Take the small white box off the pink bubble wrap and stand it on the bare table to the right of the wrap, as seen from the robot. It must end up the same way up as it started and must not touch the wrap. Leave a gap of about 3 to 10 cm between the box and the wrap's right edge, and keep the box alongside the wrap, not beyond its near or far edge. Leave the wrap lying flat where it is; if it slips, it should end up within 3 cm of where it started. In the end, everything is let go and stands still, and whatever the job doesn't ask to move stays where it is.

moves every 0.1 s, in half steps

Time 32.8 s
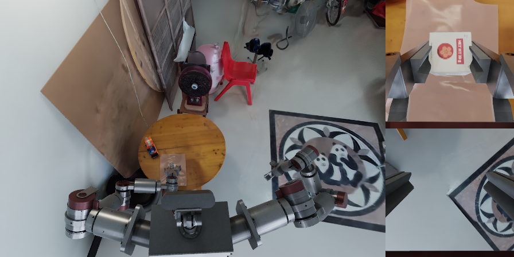C556 R608815382498595531574481564081e649776333 L456862409491582556599500517038e403781345

hold
hold
hold
L516500498500506500490e505496504
L560504494497520500490e520484510
L607504487496534498490e540468518
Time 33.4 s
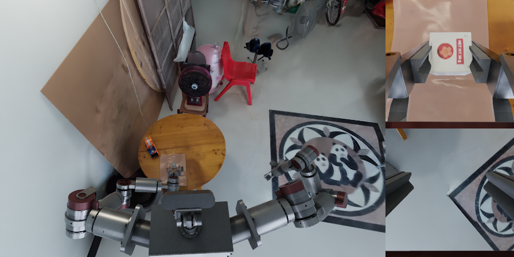C556 R608815382498595531574481564081e649776333 L464862408496583556600500507038e406778346

L638500483498544497490e555456522
L642498482499548498490e563448519
L631490490503544500490e565444515
L611484497504538499490e559446510
L586480500506530498490e543456506
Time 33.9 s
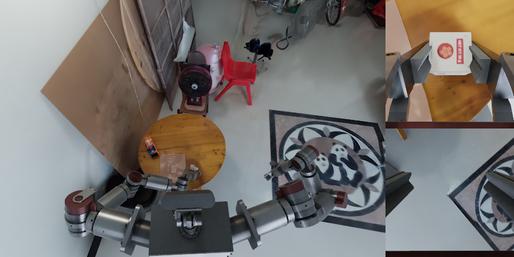C556 R608815382498595531574481564081e649776333 L496862405518583553595499469038e420766350

L548486505504516499490e528472502
L518492504503506500490e512490499
L506496501
hold
hold
